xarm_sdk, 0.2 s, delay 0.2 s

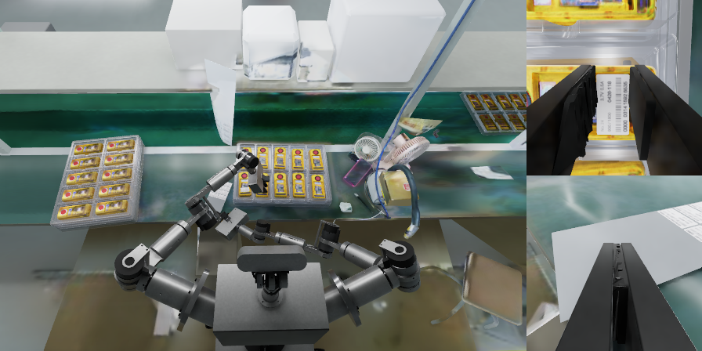R 405 235 20, 58 71 -40, 77 -64 -1, 0. L 517 -2 84, -2 -34 -94, -100 2 1, 23. Camera -180 31 1315, 53 -2 -85, -2 -100 1
right.set_servo_cartesian([405.1, 234.8, 19.9, -179.3, -66.4, 49.5])
right.set_gripper_position(0)
left.set_servo_cartesian([517.5, -2.0, 83.8, 179.4, -19.7, -91.2])
left.set_gripper_position(266)

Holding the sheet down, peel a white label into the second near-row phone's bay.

right.set_servo_cartesian([405.1, 234.7, 19.9, -179.3, -66.3, 49.6])
left.set_servo_cartesian([519.0, -2.7, 85.3, 179.8, -19.9, -91.4])
left.set_gripper_position(443)
